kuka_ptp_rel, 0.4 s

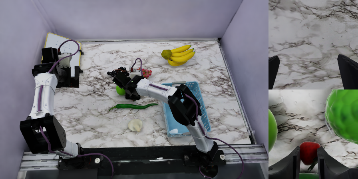R joints 51 129 102 -46 25 54, 340 35 23, 48 -8 -87, -12 -99 2, 25. L joints 10 87 80 -56 6 10, 333 355 173, 45 -2 -89, -3 -100 1, 89. Camera -145 47 964, 49 -2 -87, -3 -100 0

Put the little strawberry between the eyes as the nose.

R: PTP_REL {A1 -0.02, A2 0.01, A3 -0.12, A4 0.18, A5 -0.06, A6 -0.12}
R: GRIP(54.8)
L: GRIP(89.2)
